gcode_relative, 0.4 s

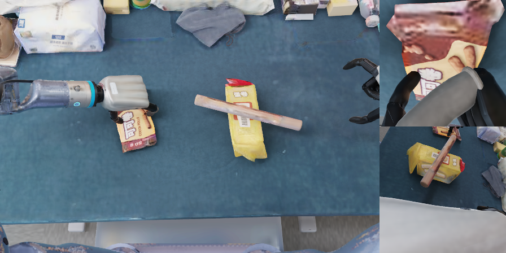R 365 -317 189, 13 73 -67, 92 15 35, 97, tips -35 78 130, -50 160 130, -43 84 83, -61 79 77, -73 80 61. L 379 148 21, -32 -9 -94, 32 -95 -2, 58, tips 17 90 125, 33 141 142, 29 76 82, 46 81 73, 59 83 56. Camera 0 4 849, 40 1 -92, 2 -100 0

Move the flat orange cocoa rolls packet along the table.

T2 G91 G1 X0.5 Y0.2 Z-0.6 A-0.3 B0.0 C-0.1 S87.1
T2 M100 (thumb) 2.0 -7.4 6.4
T2 M100 (index) -1.6 10.8 -0.8
